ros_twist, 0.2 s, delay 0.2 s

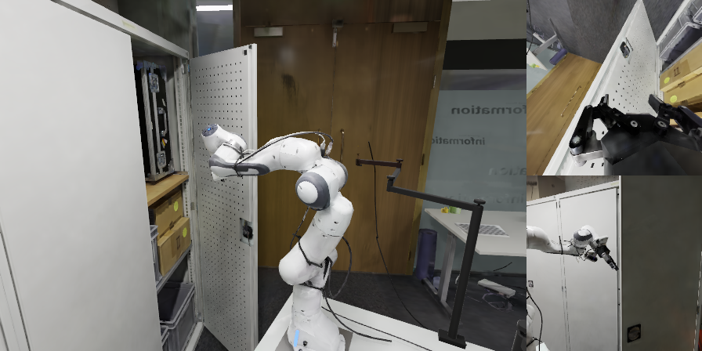R 459 -193 578, 15 -66 -73, 82 50 -29, 88. Camera -284 891 915, 46 -86 -24, -88 -47 0

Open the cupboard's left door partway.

twist: {linear: {x: 0.018, y: -0.136, z: 0.038}, angular: {x: -0.14, y: -0.24, z: -0.25}}
gripper: {position: 0.088}
